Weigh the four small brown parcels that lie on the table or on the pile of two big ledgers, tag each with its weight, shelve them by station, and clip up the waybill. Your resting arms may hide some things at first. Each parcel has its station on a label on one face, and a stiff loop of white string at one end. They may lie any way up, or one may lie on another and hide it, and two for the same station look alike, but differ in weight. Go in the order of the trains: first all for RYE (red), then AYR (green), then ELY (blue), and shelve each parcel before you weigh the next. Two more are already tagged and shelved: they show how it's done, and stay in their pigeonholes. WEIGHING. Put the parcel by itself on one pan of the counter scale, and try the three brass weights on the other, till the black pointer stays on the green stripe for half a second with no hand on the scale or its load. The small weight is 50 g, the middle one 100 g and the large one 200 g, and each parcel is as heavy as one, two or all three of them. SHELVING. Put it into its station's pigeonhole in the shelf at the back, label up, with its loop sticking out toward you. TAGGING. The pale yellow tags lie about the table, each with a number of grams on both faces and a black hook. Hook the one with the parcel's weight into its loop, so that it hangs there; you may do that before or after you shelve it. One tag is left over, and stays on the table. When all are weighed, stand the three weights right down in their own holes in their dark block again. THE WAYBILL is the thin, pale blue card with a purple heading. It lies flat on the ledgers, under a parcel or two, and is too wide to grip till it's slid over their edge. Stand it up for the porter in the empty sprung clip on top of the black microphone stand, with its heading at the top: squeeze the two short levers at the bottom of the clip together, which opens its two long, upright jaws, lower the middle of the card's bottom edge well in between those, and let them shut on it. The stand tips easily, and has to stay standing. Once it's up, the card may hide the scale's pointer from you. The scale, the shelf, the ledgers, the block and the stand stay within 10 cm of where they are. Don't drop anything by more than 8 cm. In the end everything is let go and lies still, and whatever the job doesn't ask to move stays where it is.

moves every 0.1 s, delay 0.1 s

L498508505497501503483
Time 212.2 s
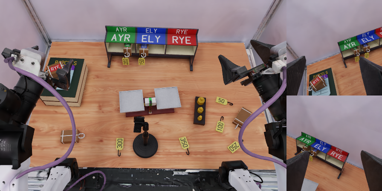C560 R560611351459475587591482538091 L437616350531486594593526474091

L497515510494502506483
L487530521488501511488
L482543530483501515500
L475555538477502519500
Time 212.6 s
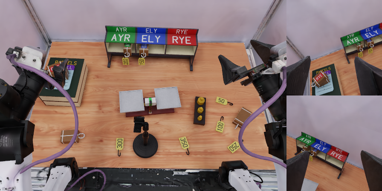C560 R560611351459475587591482538091 L434620354528494596592529475075

L472560540473504522500
L471559538471507523500
L471555534471509524500
L473553530472513522500
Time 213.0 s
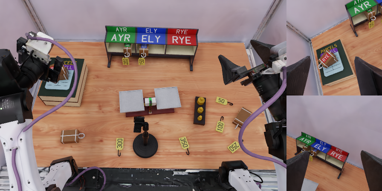C560 R560611351459475587591482538091 L423640370525529592587536465075

L473554528471515520500
L474551526472517516500
L475551526472519513500
L476553526473520508500
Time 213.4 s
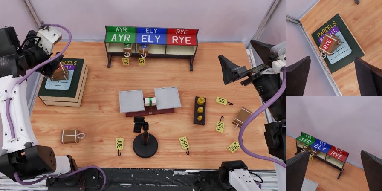C560 R560611351459475587591482538091 L413659383527561574575535444075

L477554524473521505500
L479553523476520501500
L482551521479519498500
L487545518484516496500
